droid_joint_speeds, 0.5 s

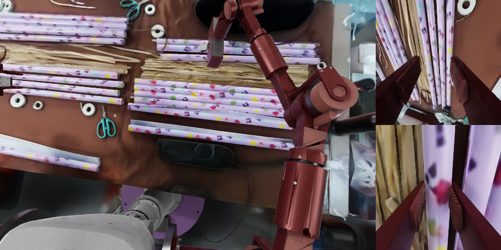R joints 6 78 -2 -37 97 80 -68, 716 -231 23, 1 14 -99, 100 2 1, 23. L joints -2 46 -42 -117 -81 119 32, 476 404 255, 30 2 -95, -95 9 -30, 35. Base. Camera 290 -211 820, 14 6 -99, 8 -100 -5

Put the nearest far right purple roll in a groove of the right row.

[0.04, -0.01, 0.00, -0.03, 0.00, 0.06, 0.02, 0.83, 0.00, 0.00, 0.00, 0.00, 0.00, 0.00, 0.00, 0.63, 0.000, 0.000, 0.000]
